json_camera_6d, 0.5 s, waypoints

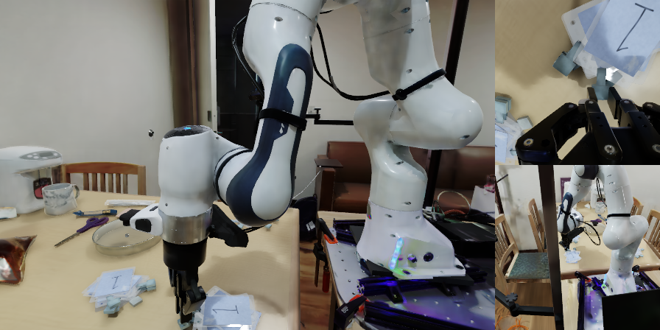R -121 276 476, -9 96 26, 55 27 -79, 20. Camera 417, 1 -97 -23
{"arm": {"position": [-0.121, 0.276, 0.476], "rotation": [0.831, -0.074, 0.551, 0.549, 0.265, -0.793], "gripper": 0.020}}

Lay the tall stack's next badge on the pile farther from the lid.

{"arm": {"position": [-0.123, 0.226, 0.516], "rotation": [0.835, -0.078, 0.544, 0.544, 0.259, -0.798], "gripper": 0.000}}
